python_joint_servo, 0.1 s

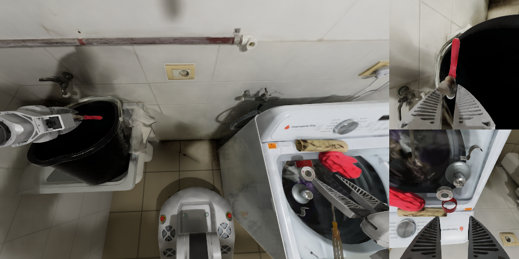R joints -106 -68 49 -122 -81 59 22, 519 -402 114, 72 11 -68, -10 99 5, 66. L joints 3 48 54 -61 27 15 -64, 771 469 92, 55 14 -83, -82 -11 -56, 28. Camera 532 23 560, 36 -2 -93, -3 -100 1
right.servo_j([-1.842, -1.194, 0.851, -2.133, -1.406, 1.037, 0.389])
right.gripper.move(0.066)
left.servo_j([0.061, 0.837, 0.948, -1.057, 0.475, 0.261, -1.117])
left.gripper.move(0.028)

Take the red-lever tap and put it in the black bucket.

right.servo_j([-1.841, -1.206, 0.806, -2.101, -1.462, 1.008, 0.340])
right.gripper.move(0.068)
left.servo_j([0.032, 0.815, 1.023, -0.957, 0.453, 0.219, -1.094])
left.gripper.move(0.000)
